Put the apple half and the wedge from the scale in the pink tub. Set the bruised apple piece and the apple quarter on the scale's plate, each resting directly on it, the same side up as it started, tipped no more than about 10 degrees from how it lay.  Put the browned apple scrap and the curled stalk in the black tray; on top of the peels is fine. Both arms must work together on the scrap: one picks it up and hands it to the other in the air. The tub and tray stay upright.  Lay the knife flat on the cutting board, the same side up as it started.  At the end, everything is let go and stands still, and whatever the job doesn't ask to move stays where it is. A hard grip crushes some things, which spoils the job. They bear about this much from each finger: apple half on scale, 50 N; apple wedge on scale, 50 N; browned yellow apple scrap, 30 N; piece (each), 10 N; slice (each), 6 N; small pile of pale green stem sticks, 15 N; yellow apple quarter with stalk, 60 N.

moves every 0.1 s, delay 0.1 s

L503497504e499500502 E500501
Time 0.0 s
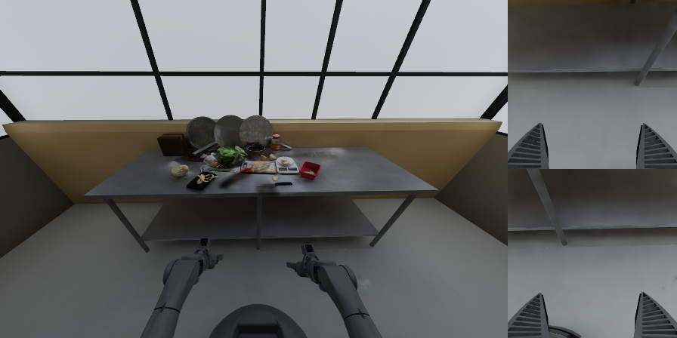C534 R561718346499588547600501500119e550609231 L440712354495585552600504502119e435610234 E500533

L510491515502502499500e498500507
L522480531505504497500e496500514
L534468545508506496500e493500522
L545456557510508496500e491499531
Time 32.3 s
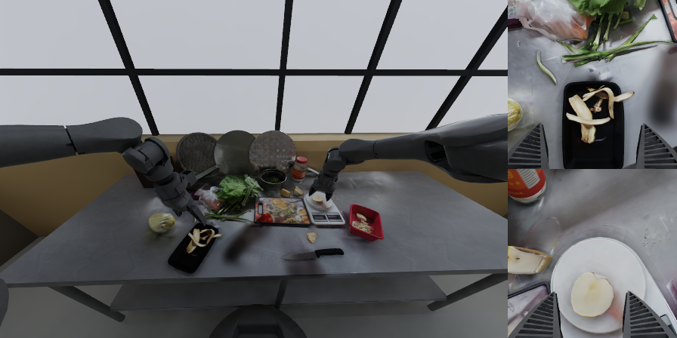C533 R596654406514594532592500460087e608540305 L435632348506599515594499466119e387513280 E500533

R501516502
R500509501
R499504499
hold
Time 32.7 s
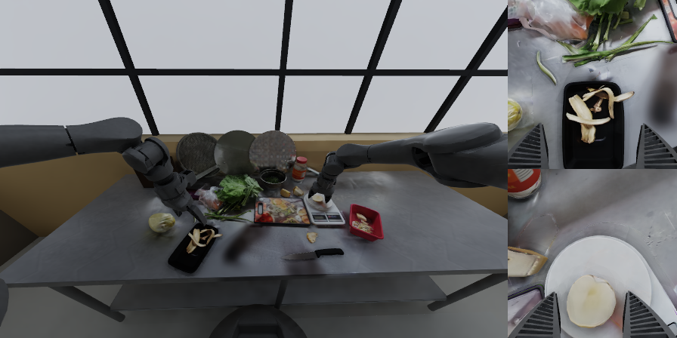C533 R597659407514594532592500460087e605543307 L435632348506599515594499466119e387513280 E500533

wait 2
R499500500500499500495
R499500500500499500495
R500500499499500500489
R500500500500500500489
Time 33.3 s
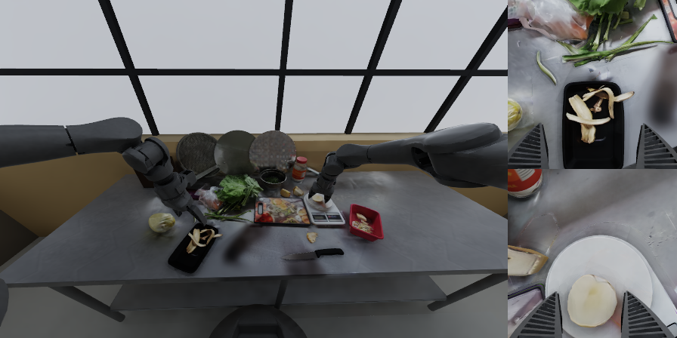C533 R597659407514594532592500461080e605543307 L435632348506599515594499466119e387513280 E500533

R500500500500500500489
R501500500500500500489
R502499500500500500489
R501500500500500500489
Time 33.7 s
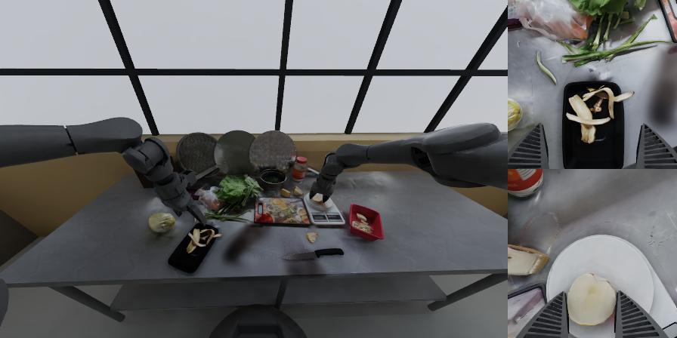C533 R597659407514594532592500461063e605543307 L435632348506599515594499466119e387513280 E500533

R501500500500500500489
R501500500500500500495
R502494499500500500495
R503488498500500500495
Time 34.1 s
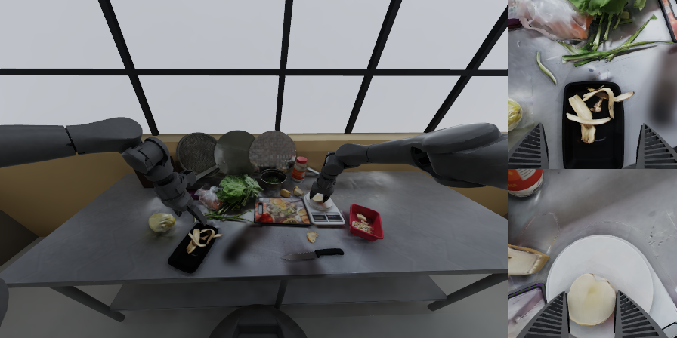C533 R597659406514594532592500461062e606543306 L435632348506599515594499466119e387513280 E500533

R510478495500500500505
R517468495
R526471494
R531479491501502500500
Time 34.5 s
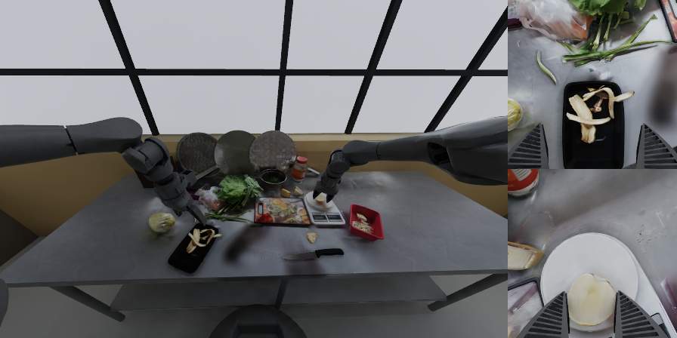C533 R601654402513594530592500461062e610539303 L435632349506599515594499466119e387513280 E500533

R541486485501503500500
R547488482502503500500
R553489478502503500500
R553489477502503500500
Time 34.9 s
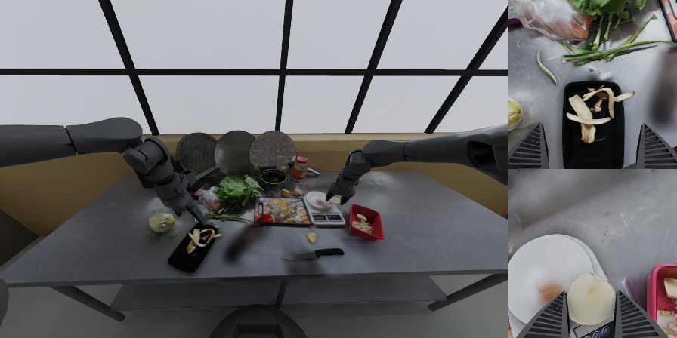C533 R617652394515594530591499459062e619536295 L435632349506599515594499466119e387513280 E500533

R554489476502504501500
R554489476502504501500
R550490479501503500500
R544490483501503500500
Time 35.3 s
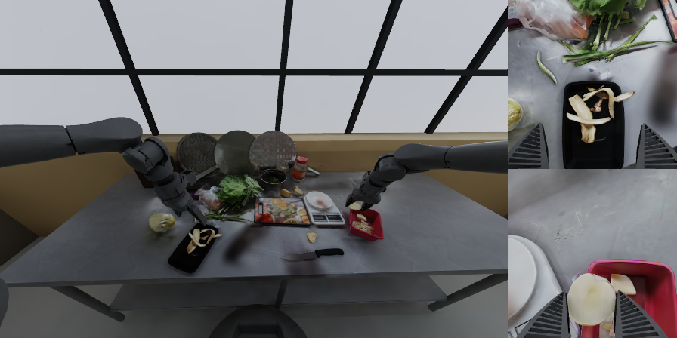C533 R638651382516594529589499455062e627536283 L435632349506599515594499466119e387513280 E500533

R530491490
R520492495
R509492501
R504493504
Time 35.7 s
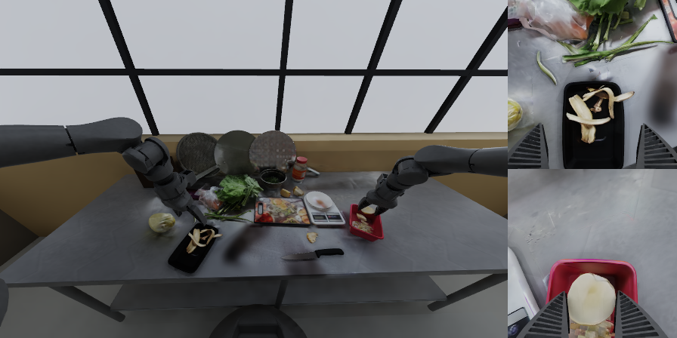C533 R649651377516594529588499453062e629536278 L435632349506599515594499466119e387513280 E500533

R501493506
R501493505
R500493505
R500494505
R500496504
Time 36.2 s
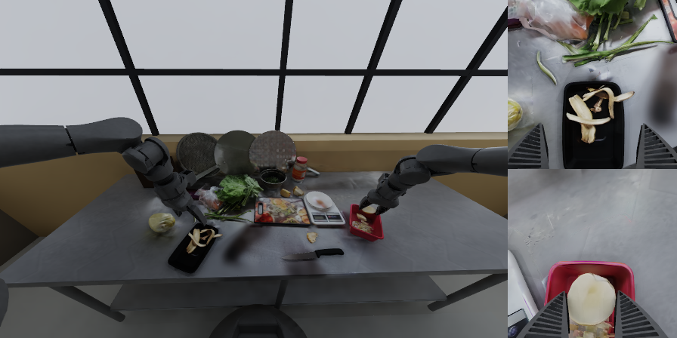C533 R650650377516594529588499453062e629536278 L435632349506599515594499466119e387513280 E500533

R501497502
R500498502
hold
hold
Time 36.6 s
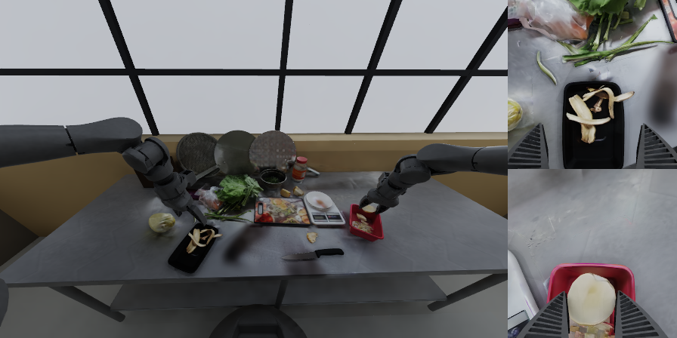C533 R650649378516594530588499453062e629535278 L435632349506599515594499466119e387513280 E500533

hold
R500505500
R501511500
R501521499
R501533495
R500533492
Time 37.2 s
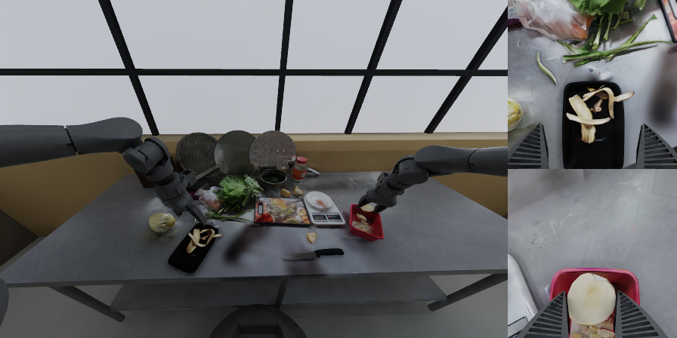C533 R650652380516593532588500453062e629536279 L435632349506599515594499466119e387513280 E500533

R500528492
R500522492
R499519493
R499514493
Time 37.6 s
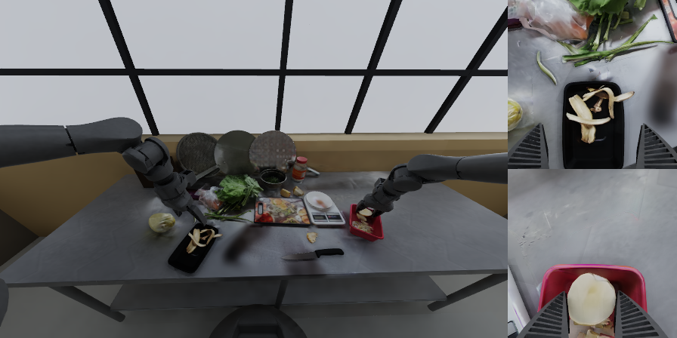C533 R650659380517594531588500453062e628539281 L435632349506599515594499466119e387513280 E500533

R499511494
R499508494
R498508494
R498508494
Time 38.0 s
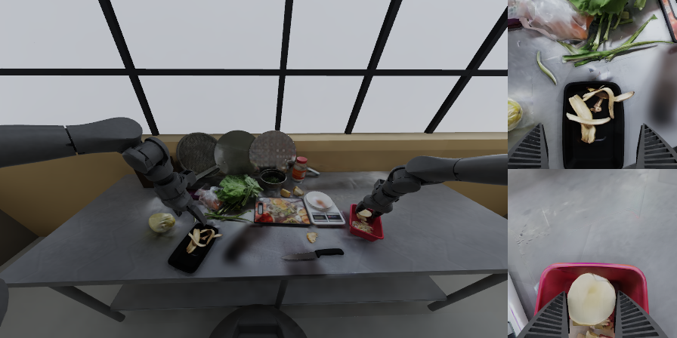C533 R650660380517594531588500453062e627539282 L435632349506599515594499466119e387513280 E500533

R499508494
R499505496
R499503498
hold
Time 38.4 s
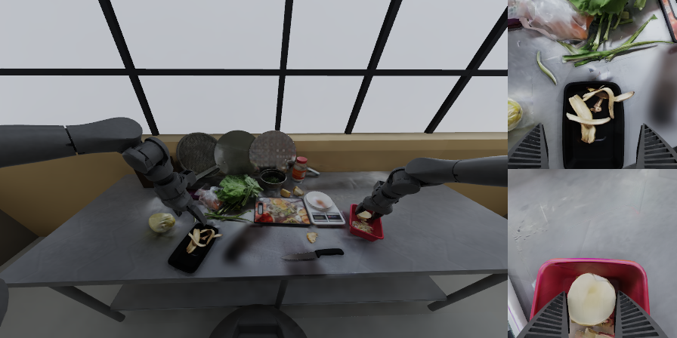C533 R650662378517594530588499453062e627540281 L435632349506599515594499466119e387513280 E500533

hold
hold
hold
R500499500501499500514
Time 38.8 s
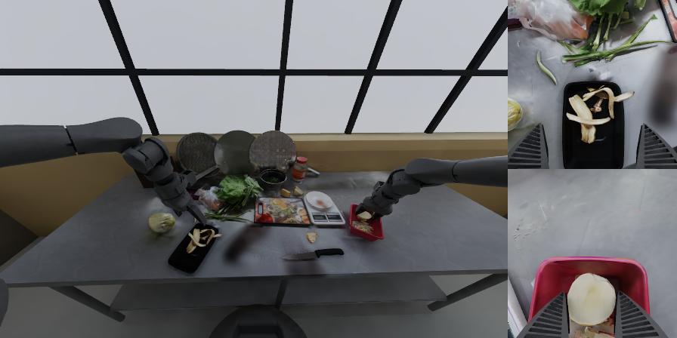C533 R650662378517594530588499453062e627540281 L435632349506599515594499466119e387513280 E500533

R500498500501499500511
R500492498500500500507
R499486498
R494473498
